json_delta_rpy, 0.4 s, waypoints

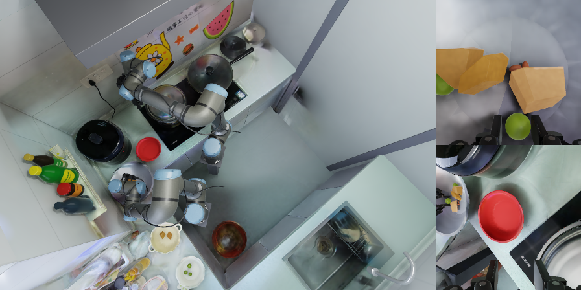R 483 -332 349, -6 47 -88, 11 -87 -47, 40. L 468 174 26, 0 0 -100, -100 -3 0, 33. Camera -124 130 1582, 6 -26 -96, -97 -24 0

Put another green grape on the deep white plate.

{"right": {"position": {"x": -0.1, "y": 0.0, "z": 0.2}, "grip": 0.46}, "left": {"position": {"x": -0.9, "y": -0.1, "z": -0.2}, "rotation": {"roll": 0.0, "pitch": 0.2, "yaw": 0.0}, "grip": 0.26}}
